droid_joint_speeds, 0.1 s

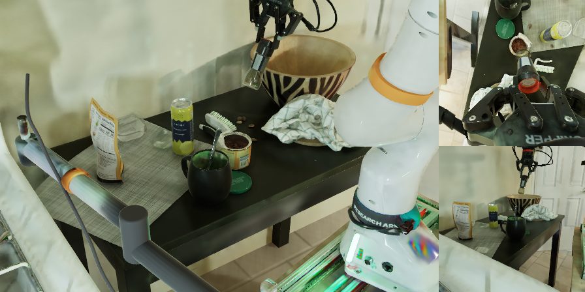R joints -23 -15 1 -133 12 118 53, 445 -138 314, 7 18 -98, 99 13 10, 43. Camera -423 842 855, 61 -58 -54, -69 -73 0

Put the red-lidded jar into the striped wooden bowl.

[-0.19, 0.60, -0.27, 0.70, 0.20, -0.25, -0.14, 0.97]
